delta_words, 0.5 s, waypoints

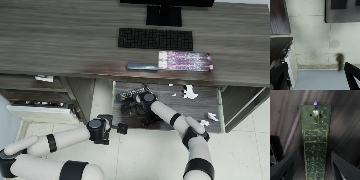R 52 1261 533, 1 100 -1, -39 1 92, 55. L -127 1126 349, 1 100 0, -9 0 -100, 89. Camera 1282, 1 89 46, 100 -1 0

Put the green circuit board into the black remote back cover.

R left 1 down 7 away 1 tipaway 1 open 1 L right 2 up 1
